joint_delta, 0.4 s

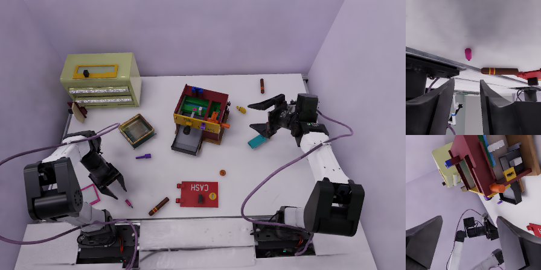R joints -8 76 55 -19 -41 72, 354 -213 223, 66 57 -49, -48 -18 -86, 75. L joints 10 89 49 -69 12 -32, 142 277 62, -29 -27 -92, 69 -73 0, 35. Camera -156 -6 958, 51 -3 -86, -4 -100 1

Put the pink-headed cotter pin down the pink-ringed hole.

L486515438585503484499
